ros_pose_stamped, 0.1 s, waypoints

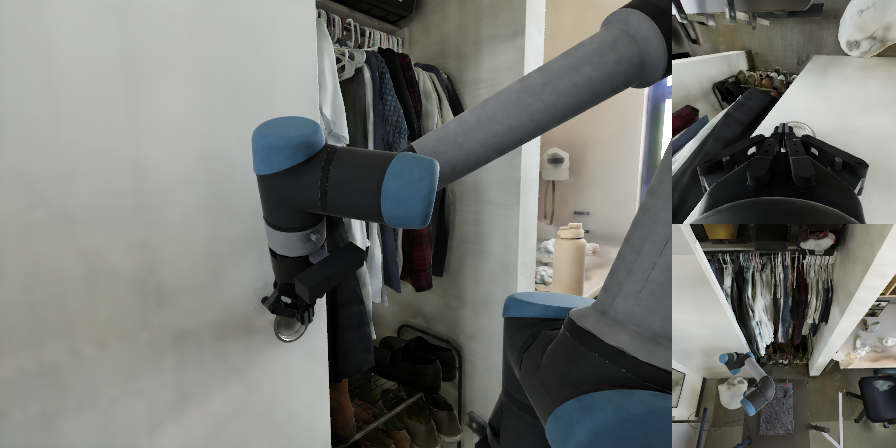R 263 228 206, 42 -29 -86, -3 94 -33, 1. Camera -166 480 403, 80 -59 -11, -60 -80 -3
pose: {position: {x: 0.2632, y: 0.2278, z: 0.2060}, orientation: {x: -0.049, y: 0.962, z: -0.163, w: 0.212}}
gripper: {position: 0.0012}

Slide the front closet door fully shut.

pose: {position: {x: 0.2638, y: 0.2029, z: 0.2029}, orientation: {x: -0.053, y: 0.961, z: -0.166, w: 0.216}}
gripper: {position: 0.0004}
